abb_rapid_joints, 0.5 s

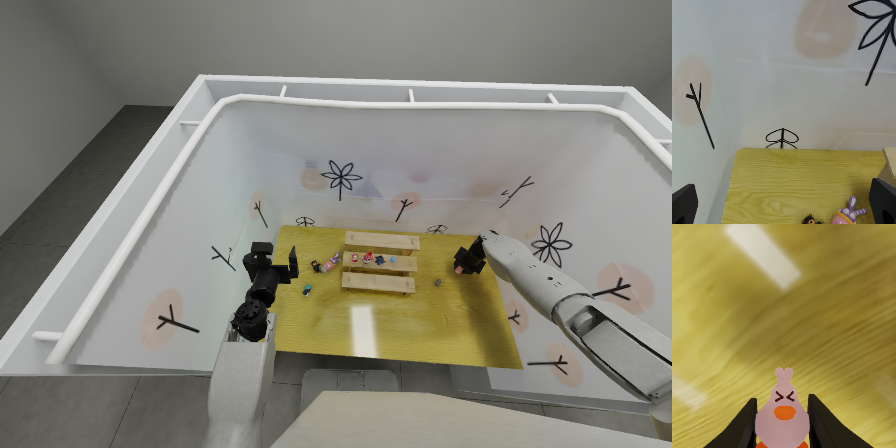R joints -29 -39 51 47 -122 -41 -47, 535 -433 59, -6 5 -100, -66 -75 0, 27. L joints -30 4 2 -126 4 25 1, 452 235 391, 94 -3 -33, -3 -100 1, 89. Torso joints -52. Base. Head 0 58. Camera 161 62 988, 54 1 -84, 2 -100 -1
T_ROB_R: MoveAbsJ [-28.7,-38.6,51.1,46.8,-122.5,-40.9,-47.2], vmax, fine, tool0;
T_ROB_R: g_MoveTo 26.5;
T_ROB_L: MoveAbsJ [-30.2,3.5,2.0,-125.8,4.3,25.1,1.2], vmax, fine, tool0;
T_ROB_L: g_MoveTo 89.1;
Set_torso [-52.3];
Set_base [0.0,0.0,0.0];
Set_head [0.0,58.1];

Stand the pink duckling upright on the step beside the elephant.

T_ROB_R: MoveAbsJ [-22.4,-42.9,55.8,70.0,-105.7,-17.1,-47.3], vmax, fine, tool0;
T_ROB_R: g_MoveTo 21.4;
T_ROB_L: g_MoveTo 89.8;
Set_head [0.0,58.2];
